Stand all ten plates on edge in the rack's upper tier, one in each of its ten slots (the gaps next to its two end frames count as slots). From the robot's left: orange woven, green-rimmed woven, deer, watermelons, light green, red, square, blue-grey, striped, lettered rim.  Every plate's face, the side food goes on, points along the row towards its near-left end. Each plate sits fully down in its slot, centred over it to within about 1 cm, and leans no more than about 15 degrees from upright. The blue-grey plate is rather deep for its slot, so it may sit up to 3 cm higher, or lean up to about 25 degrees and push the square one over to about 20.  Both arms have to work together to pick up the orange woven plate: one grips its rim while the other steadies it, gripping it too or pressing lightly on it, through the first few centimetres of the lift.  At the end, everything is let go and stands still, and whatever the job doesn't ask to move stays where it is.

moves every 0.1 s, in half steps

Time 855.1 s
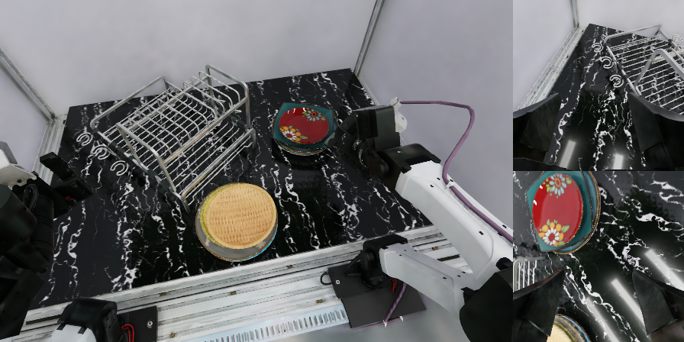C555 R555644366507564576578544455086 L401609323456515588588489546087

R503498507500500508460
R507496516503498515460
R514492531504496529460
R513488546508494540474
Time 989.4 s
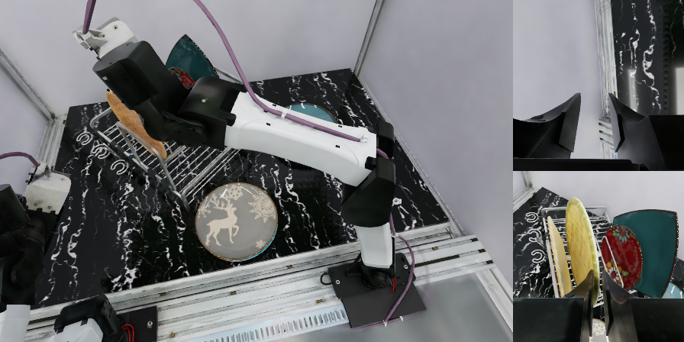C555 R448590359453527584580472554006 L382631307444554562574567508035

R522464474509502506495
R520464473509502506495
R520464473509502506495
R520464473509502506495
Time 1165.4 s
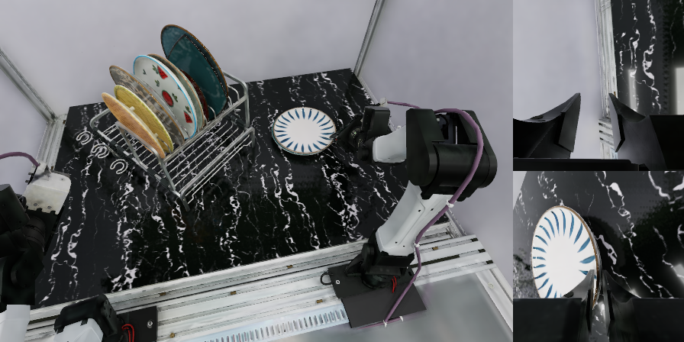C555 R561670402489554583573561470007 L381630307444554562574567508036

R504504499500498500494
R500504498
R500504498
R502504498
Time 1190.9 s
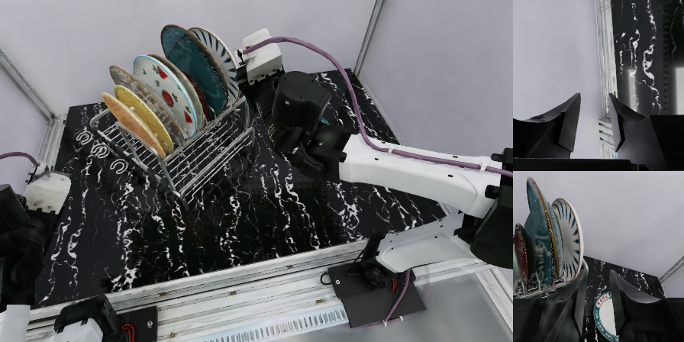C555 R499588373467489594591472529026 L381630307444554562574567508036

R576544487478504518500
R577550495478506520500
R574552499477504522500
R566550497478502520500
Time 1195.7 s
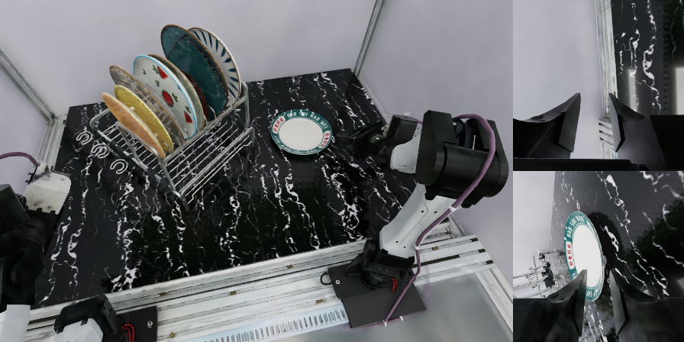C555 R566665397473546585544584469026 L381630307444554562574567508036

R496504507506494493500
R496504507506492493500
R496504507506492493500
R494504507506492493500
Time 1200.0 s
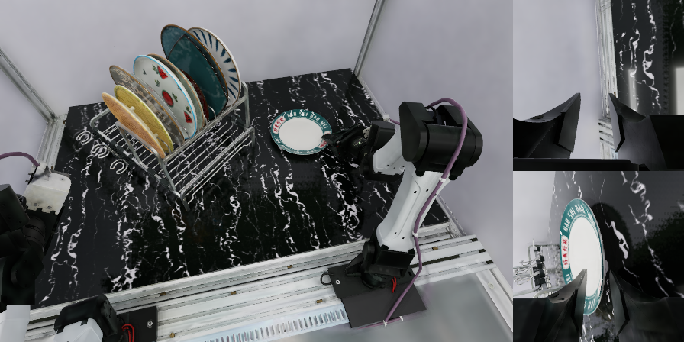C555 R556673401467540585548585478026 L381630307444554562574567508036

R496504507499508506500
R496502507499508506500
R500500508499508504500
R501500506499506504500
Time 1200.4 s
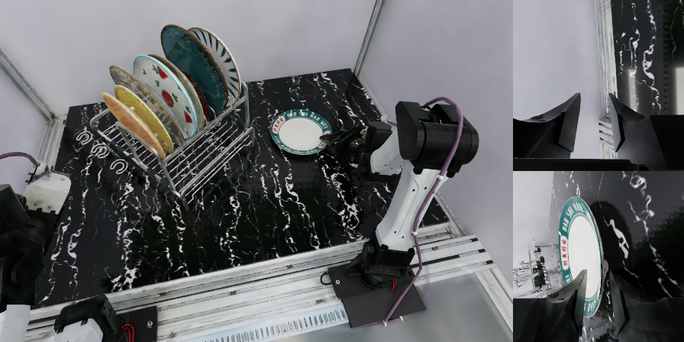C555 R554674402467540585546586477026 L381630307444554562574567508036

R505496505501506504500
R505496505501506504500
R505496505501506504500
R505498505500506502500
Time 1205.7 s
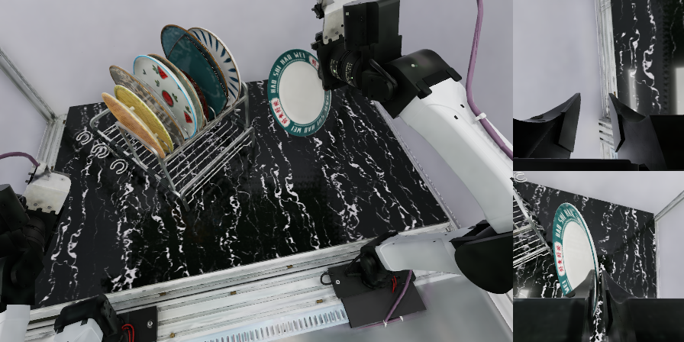C555 R534592381478540589592479533005 L381630307444554562574567508036

R475340464546466493496
R453326478547462489496
R460350484542470494496
R449350500540472496496
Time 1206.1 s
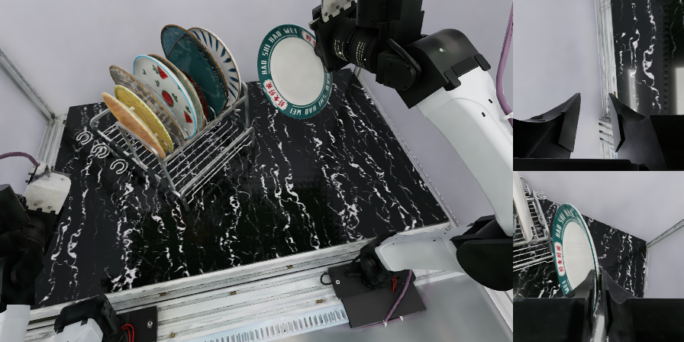C555 R528576378466530589585469543005 L381630307444554562574567508036

R456388514531482498496
R461406521525488499496
R469418520522492504496
R481424512521496506496
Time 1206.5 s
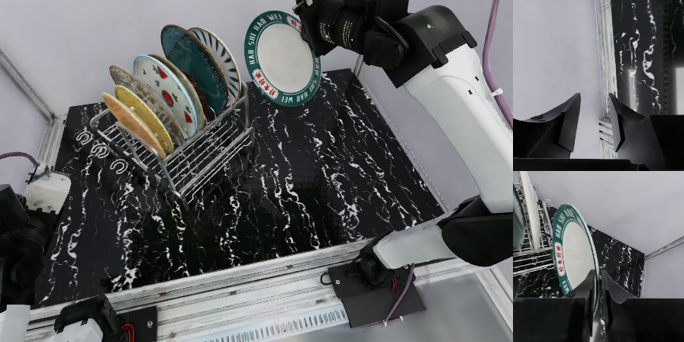C555 R521571382462530587581465547005 L381630307444554562574567508036

R488420508521498508496
R493420503522498511496
R496418501522498511496
R497420504522500511496
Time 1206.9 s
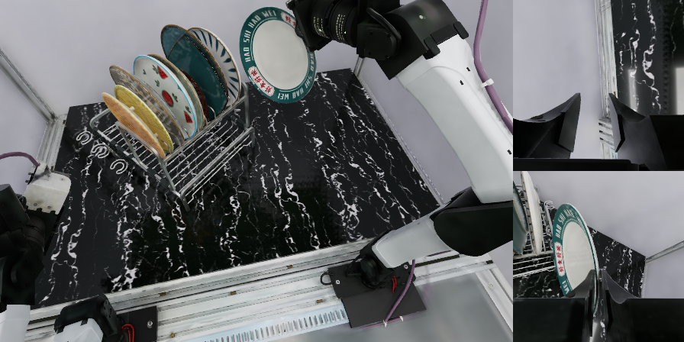C555 R519570384461530587580464548005 L381630307444554562574567508036

R495420505522500511496
R494420507522500511496
R500426502522500511496
R506428499522502511496
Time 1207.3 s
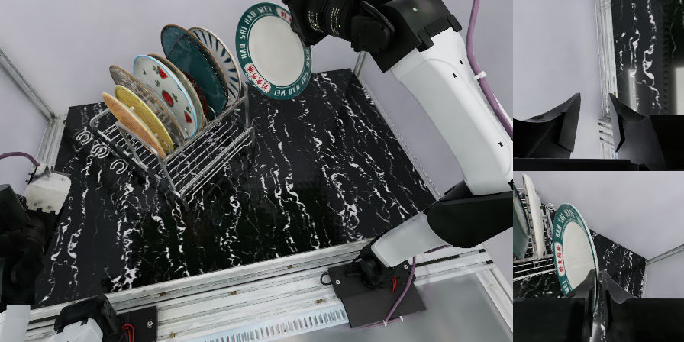C555 R517569385460530587580464549005 L381630307444554562574567508036

R509428496522502511496
R509426496522502511496
R509426496522502511496
R509428496522502511496
R509428496522500511496
R509428496522500511496
R507428495522500511496
R507428495522500511496
R507428495522500511496
R507428495522500511496
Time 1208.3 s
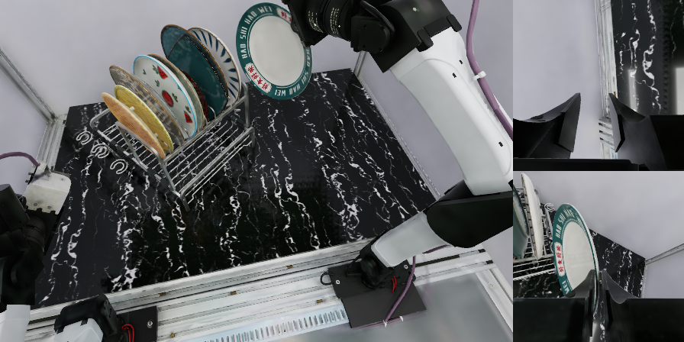C555 R517569385461530587580464549005 L381630307444554562574567508036

R507428495522500511496
R507432495520500510496
R507442497518502510496
R505458497514502509496
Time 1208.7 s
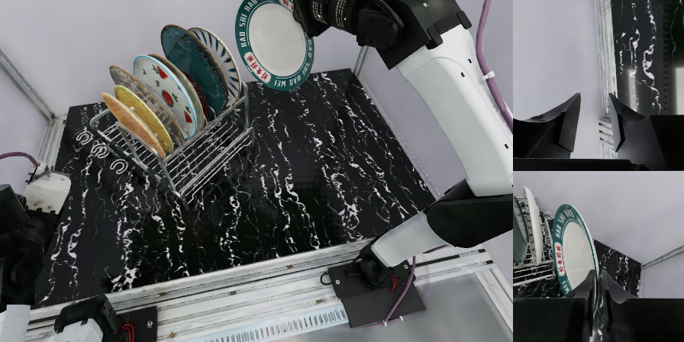C555 R517564385460524588580463547005 L381630307444554562574567508036

R504472499509502506496
R505476497507500506496
R503476496507500506496
R503478496507500506496
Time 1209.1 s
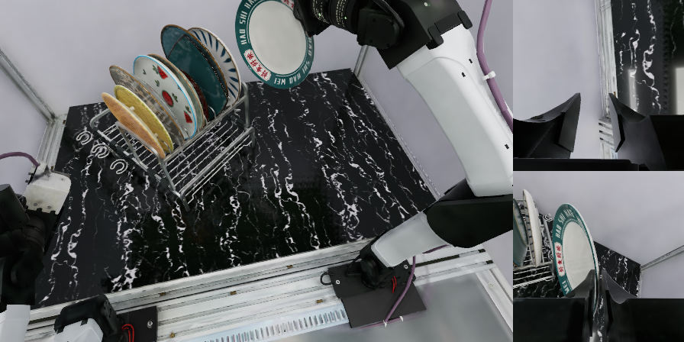C555 R517563385460523589581463546005 L381630307444554562574567508036

R503478496507500506496
R503480496507500506496
R503480496507500506496
R503480496507500506496
R503480496507500506496
R485482511507502506496
R469484524507504506496
R446490542505506505496
R429500559503506505496
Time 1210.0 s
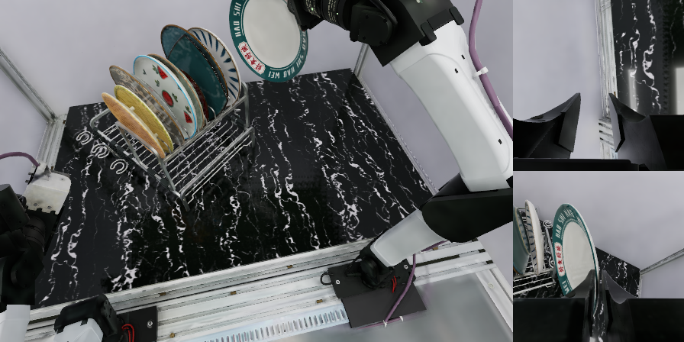C555 R513560387460520589581462545005 L381630307444554562574567508036

R437510559499508504496
R439520559497508504496
R441518557499508504496
R450506547501508506496
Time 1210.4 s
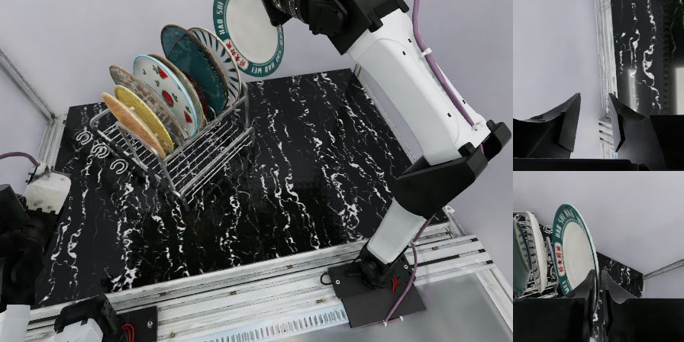C555 R503564396462521590581461544005 L381630307444554562574567508036

R443508548500506508496
R446512546500504508496
R448512545500504508496
R462514535499504506496
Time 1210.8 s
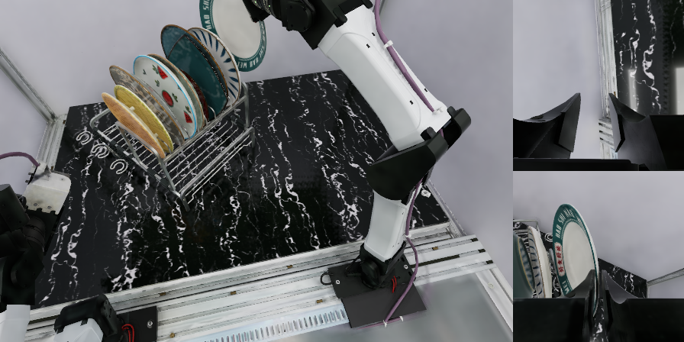C555 R494565403462520590582461543005 L381630307444554562574567508036

R468514528499504506496
R475514521499504506496
R478510518499504506496
R478510516499504506496
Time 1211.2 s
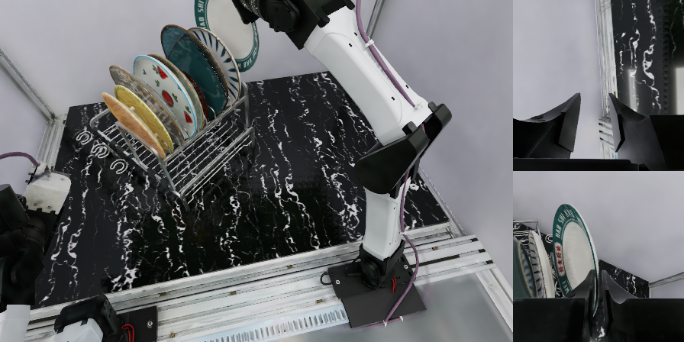C555 R491568406462521590582461543005 L381630307444554562574567508036

R480508516499504506496
R483514513499504506496
R485516511499504506496
R488518510499504506496
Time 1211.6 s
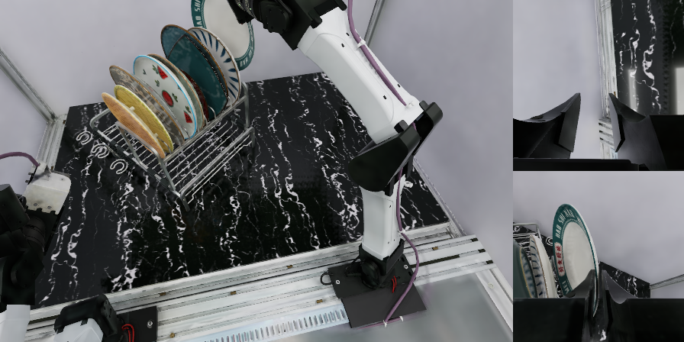C555 R489568407463519591582461542005 L381630307444554562574567508036

R485522511499502506496
R488528510495502505496
R493526507495502503496
R495520503495502503496
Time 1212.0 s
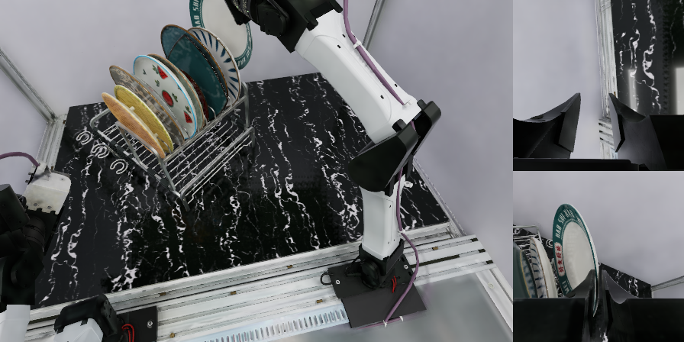C555 R488569408463519591582462542005 L381630307444554562574567508036

R495518503
R495518503
R496516501
R496516501
R496516501
R495516503
R497516504
R497516504
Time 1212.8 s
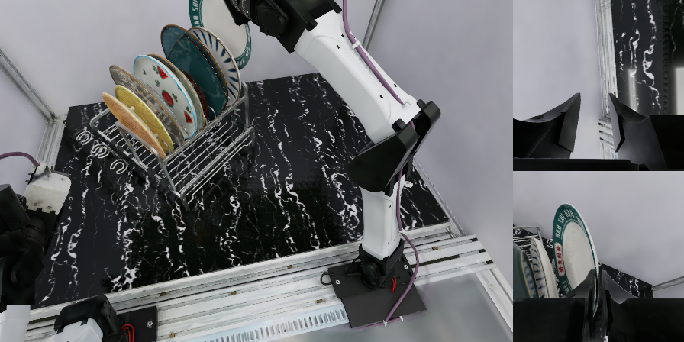C555 R488569408463519591583462542005 L381630307444554562574567508036

R497516504
R497516504
R497516504
R498514502
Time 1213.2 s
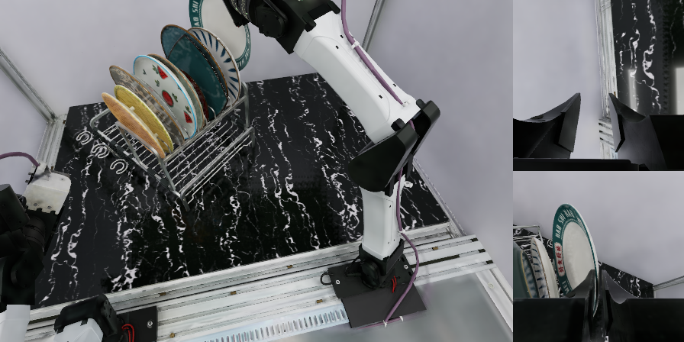C555 R487570408463519591583463542005 L381630307444554562574567508036

R500510502
hold
hold
hold
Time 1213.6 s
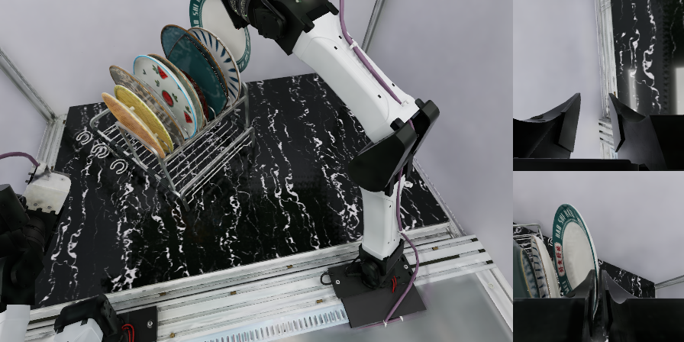C555 R487571408463520591583463542005 L381630307444554562574567508036

hold
R500502498
R499508496
R499512494
R500508490504500501496
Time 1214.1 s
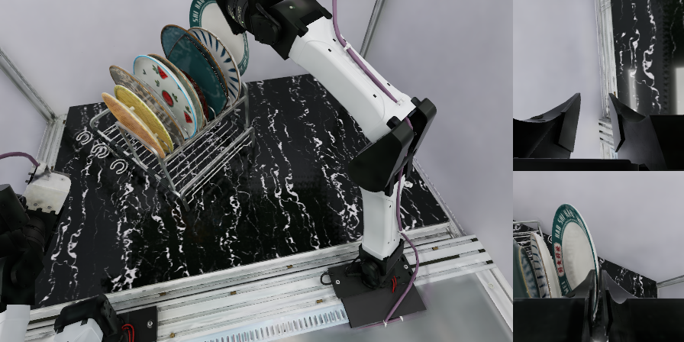C555 R486576409463522590583463543005 L381630307444554562574567508036

R505494485505500503496
R514482482507502504496
R520470482509502504496
R522464482511502504496
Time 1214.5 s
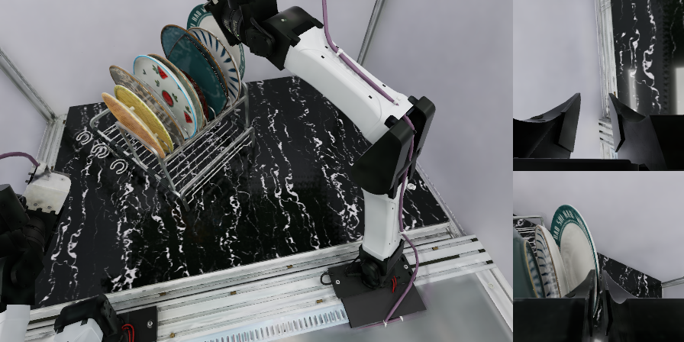C555 R484581408463523590582463544005 L381630307444554562574567508036

R522464482511502504496
R519468479512502500496
R513470478513502498496
R513470478513502498496
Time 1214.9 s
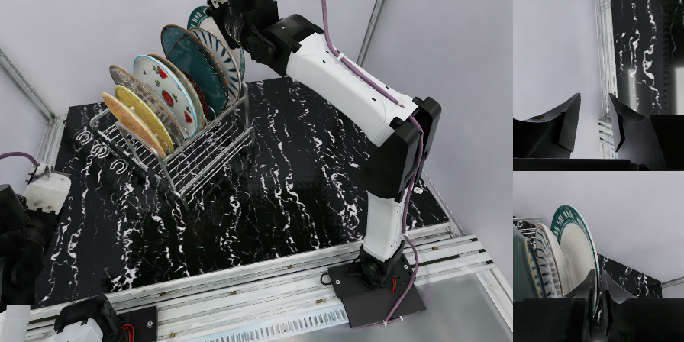C555 R484582407463521591583463542005 L381630307444554562574567508036

R511472478513502497496
R509474475513500497496
R507476477511500494496
R505478475511500494496
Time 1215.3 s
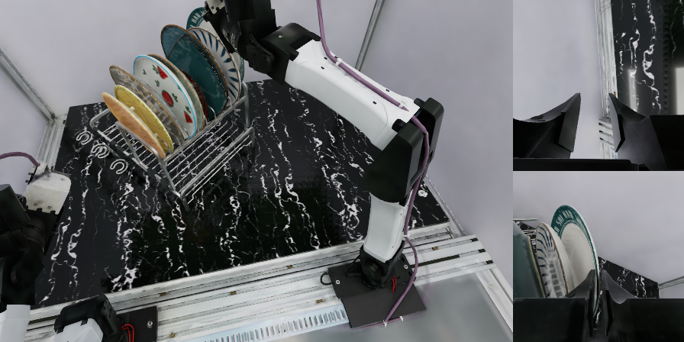C555 R483582406464518592582460540005 L381630307444554562574567508036

R503480474511500494496
R503480474509498494496
R503482474509498494496
R502484472510498492496
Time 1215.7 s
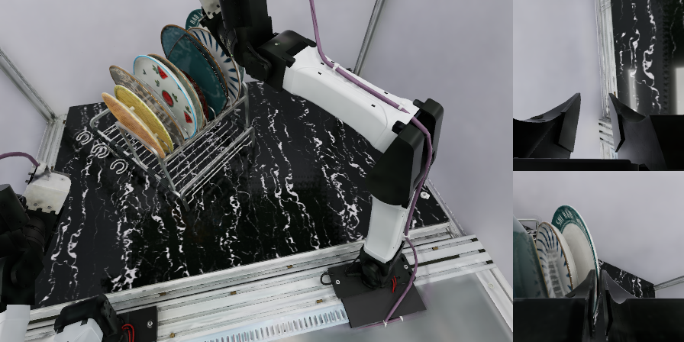C555 R482582404465515592582457538005 L381630307444554562574567508036

R502486472509498494496
R500488471508496491496
R500490471508496491496
R499492473506496493496
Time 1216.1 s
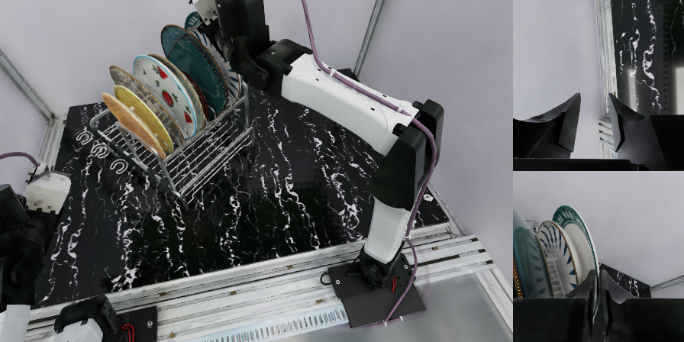C555 R481583403465512593581453536005 L381630307444554562574567508036

R499494473506496493496
R497498473504496493496
R497500475504496491496
R499506477502496490496
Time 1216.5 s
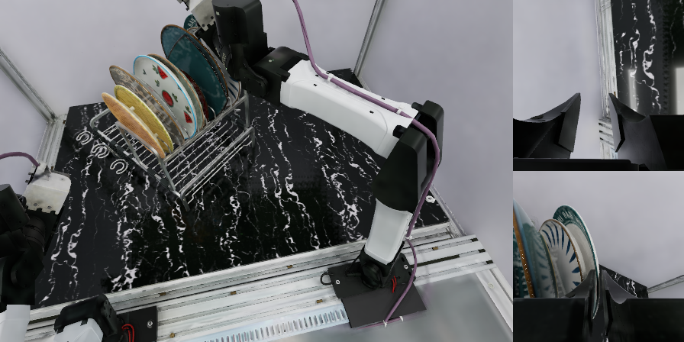C555 R481583401466509594580451534005 L381630307444554562574567508036

R499510477500496492496
R500512480500494492496
R502516482498496491496
R501522484496496491496
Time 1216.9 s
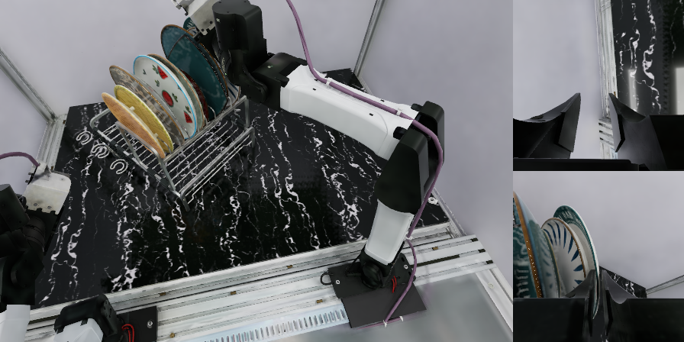C555 R480584400466508594580450533005 L381630307444554562574567508036

R501522484496496491496
R501528486494496489496
R501528486494496489496
R501528486494496489496
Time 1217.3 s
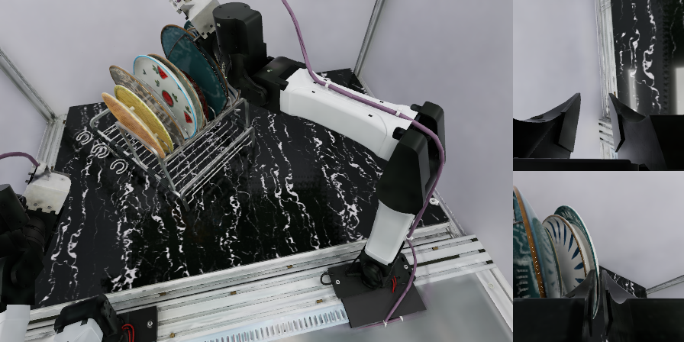C555 R481585400466507594579449533005 L381630307444554562574567508036

R501534486494496489496
R498538487493496486496
R498540487493496486496
R498544489491496484496
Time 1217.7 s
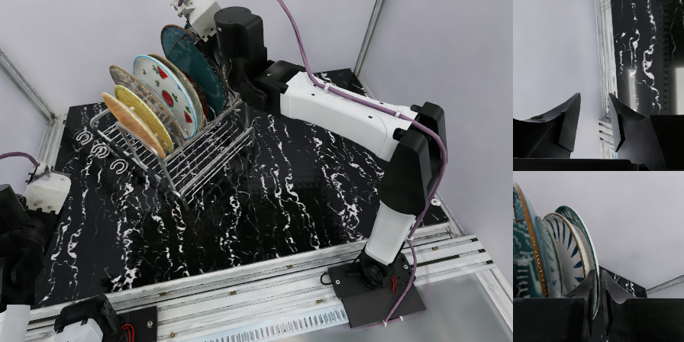C555 R481586400466506594580449533005 L381630307444554562574567508036

R498548489489496483496
R498550491489496483496
R498556491488496481496
R497562493486496481496
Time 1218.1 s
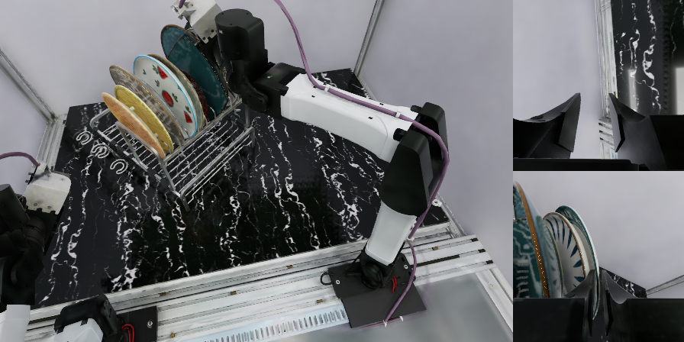C555 R481586400466505594580449532005 L381630307444554562574567508036

R497564493486496481496
R499570496484496480496
R500576498482496480496
R500578498480496480496
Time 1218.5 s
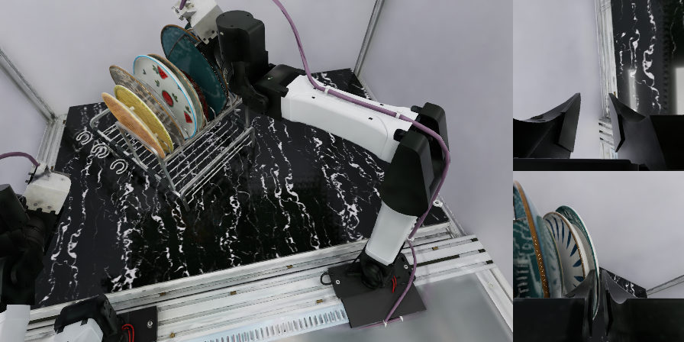C555 R481587399466505594580449532005 L381630307444554562574567508036

R502580502475496481496
R507582507471496482496
R509584508469496483496
R508586510466496485496
R510586510464496487496
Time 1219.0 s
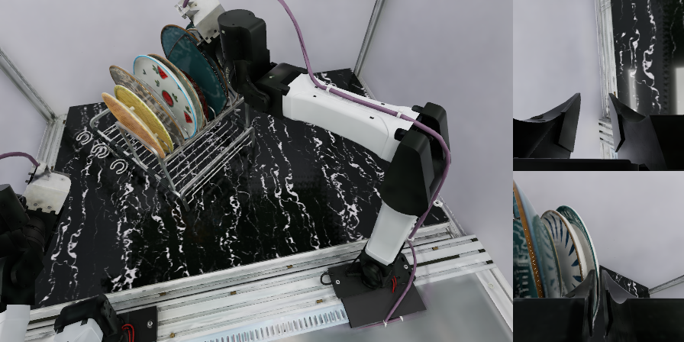C555 R482588400465507594581451534005 L381630307444554562574567508036

R510584510464496487496
R507572507470496488496
R503556507476496489496
R500546502480496490496
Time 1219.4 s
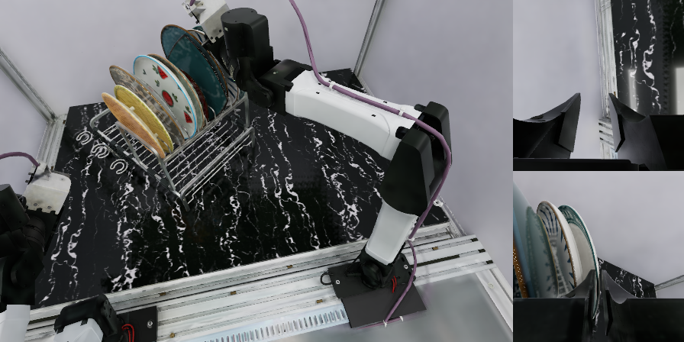C555 R483590401465511593581455537005 L381630307444554562574567508036

R500546502480496488496
R498546502480498488496
R498546502482498486496
R498546502482498486496
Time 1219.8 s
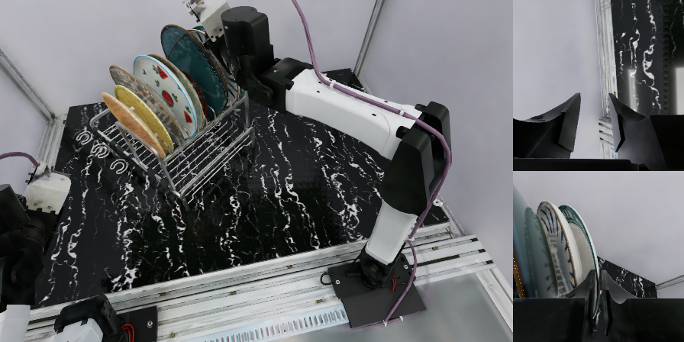C555 R483590402464512593581455537005 L381630307444554562574567508036

R500546502482498486496
R502548502482498486496
R502546502482498486496
R500546502482498486496
R500546502482498486496
R500546502482498486496
R502546502482498486496
R500548502482498486496
R500546502484498487496
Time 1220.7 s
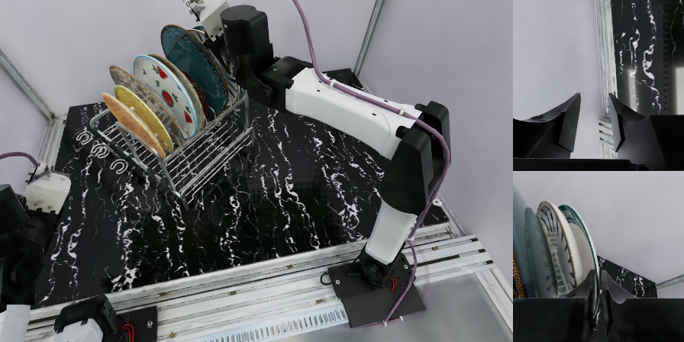C555 R483590402465513593581455537005 L381630307444554562574567508036

R500546500484498487496
R500546500484498487496
R500546500484498487496
R498546500484496487496
R498546500484496487496
R500546500486498487496
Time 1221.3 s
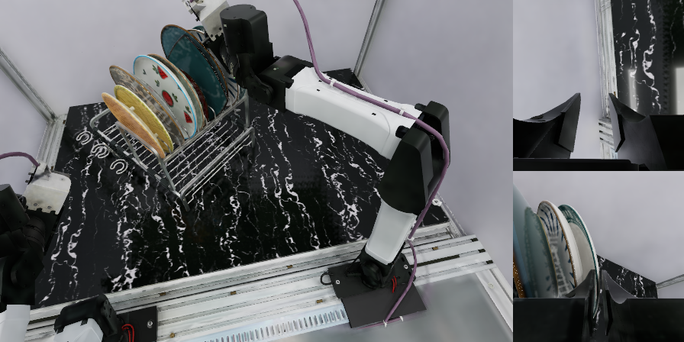C555 R483590402465514593581455538005 L381630307444554562574567508036

R500546500486498487496
R500546500486498487496
R500546500486498487496
R500546500486498487496
R500546500486498487496
R500546500486498487496
R500544500486498487496
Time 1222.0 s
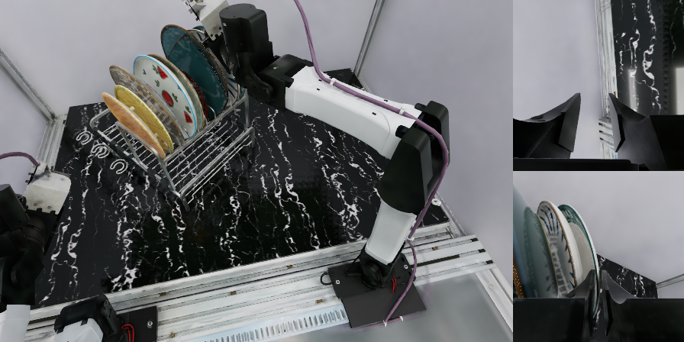C555 R483590402465514593581456538005 L381630307444554562574567508036

R500544500488498487496
R500544500488498487496
R500544500488498489496
R500544500488498489496
R504546499488498487496
R509546498489500485496
R511546498489500485516
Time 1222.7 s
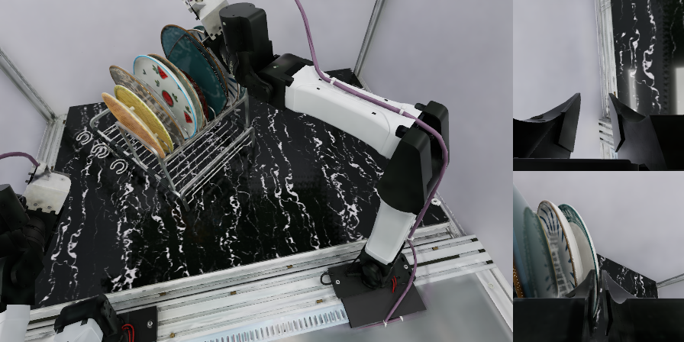C555 R483590402465515592581456538005 L381630307444554562574567508036

R512544500489500485516
R513540495489500485514
R511530486489498485500
R512512464491498486500
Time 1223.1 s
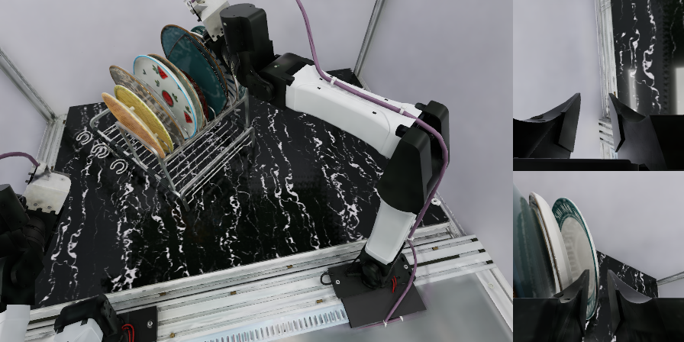C555 R484592402466518592581455539020 L381630307444554562574567508036

R514494444493498486500
R518470422496498491520
R520444402499498494521
R535432391502498498516
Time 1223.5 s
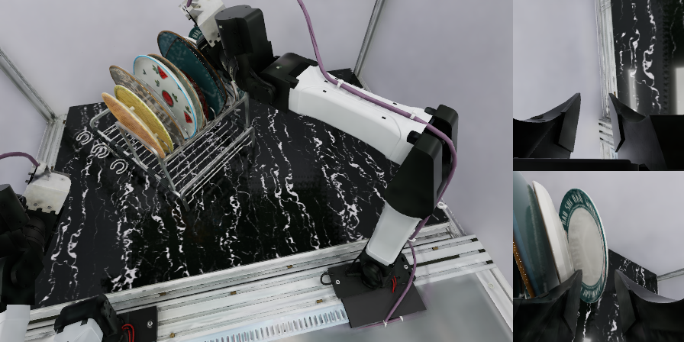C555 R483591394464522591579455542040 L381630307444554562574567508036

R550436394
R563452413501504496500
R579482424500508492500
R579508432497506487500
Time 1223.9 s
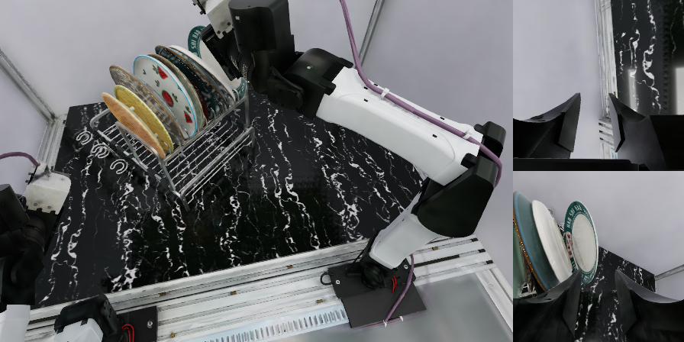C555 R489579381461517591580458542040 L381630307444554562574567508036

R576526438495506485500
R561522451497504485500
R554516458498504487500
R548516465498504487500
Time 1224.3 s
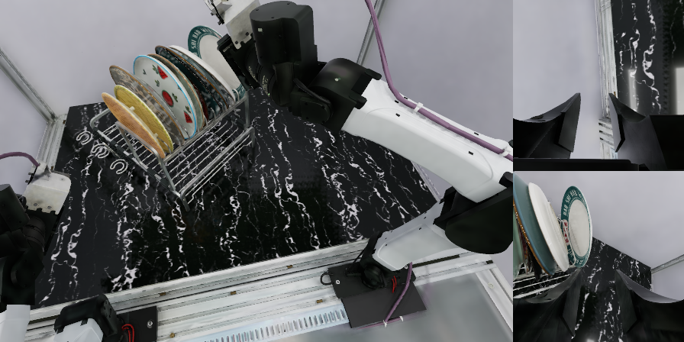C555 R496580375462518591580457542040 L381630307444554562574567508036

R546520466498504487500
R543520470498504487500
R541518472498504489500
R533518476498504489500
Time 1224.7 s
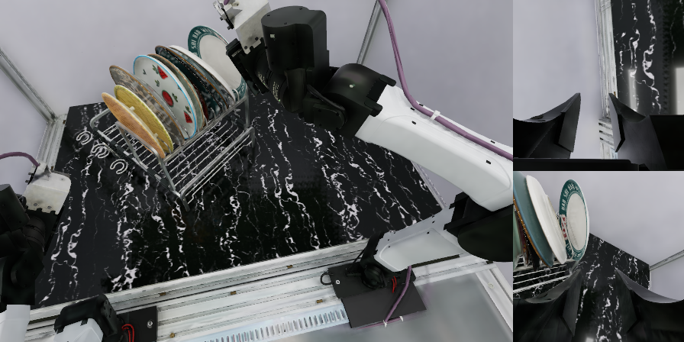C555 R499579372462518591580457542040 L381630307444554562574567508036

R533520478498504489500
R531522478498504487500
R533522476498504487500
R531520478498502487500
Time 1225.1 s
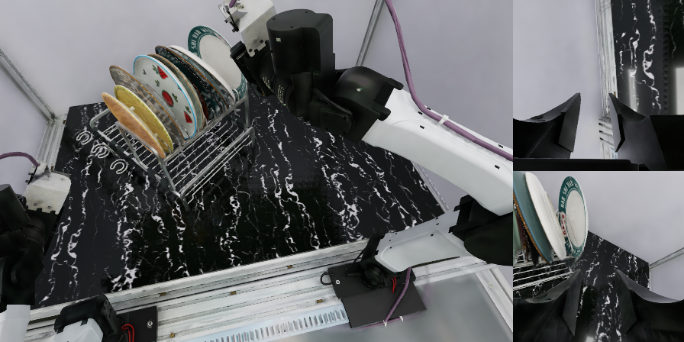C555 R501580370463518591580457542040 L381630307444554562574567508036

R528518483498502487500
R525518487498504487500
R520520490498504487500
R520522490498504487500
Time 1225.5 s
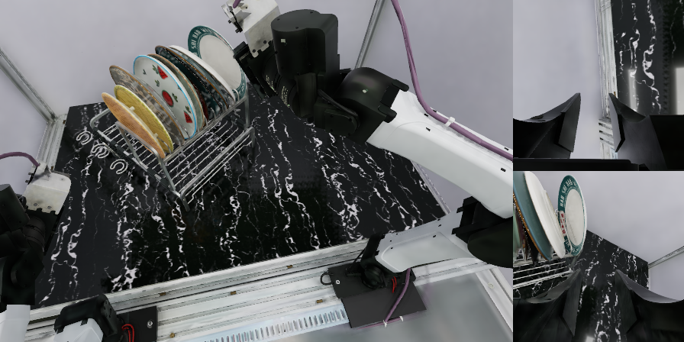C555 R502579369463518591580457542040 L381630307444554562574567508036

R518520489498502487500
R518520489498502487500
R518520489498502487500
R518520489498502487500
R518520489498502489500
R516518491500502490500
R511510494500502492500
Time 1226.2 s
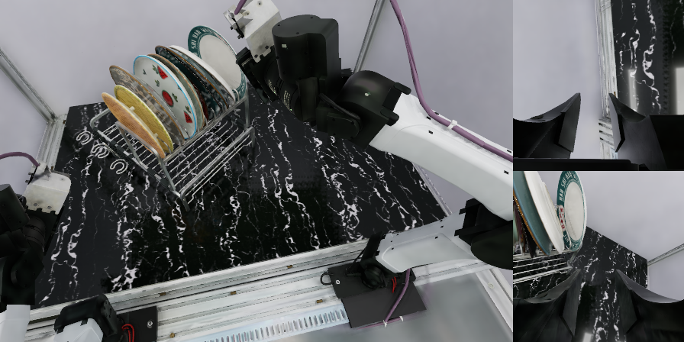C555 R503581368463520591580456542040 L381630307444554562574567508036

R509506498501502494500
R507504497501502494500
R507504497501502494500
R507504497501502494500
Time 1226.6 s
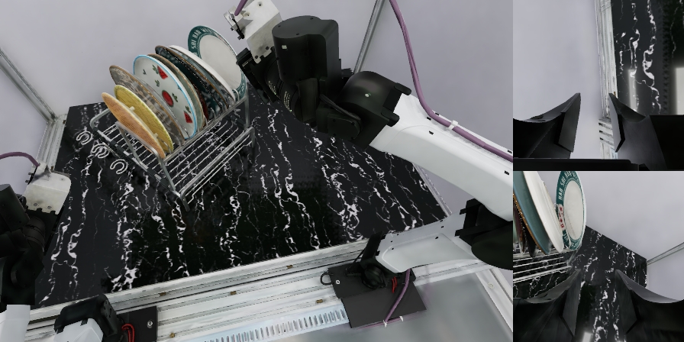C555 R504582368464520591580456541040 L381630307444554562574567508036

R506504499501500494500
R506504499
R504504499
R504504499
R504504499
R504504499
R506504499
R504504499
R504502499
R504502499
